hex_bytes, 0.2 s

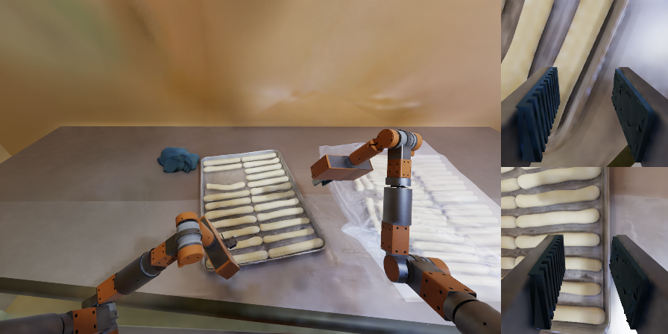R 250 507 544, -27 87 41, 96 21 19, 28. L -76 638 329, 22 95 21, 56 6 -83, 33. Base. Camera 730, 0 63 78, 100 0 0

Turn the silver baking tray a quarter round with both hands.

800800800800800800B126A68F07897EE7FF6619E3800800800
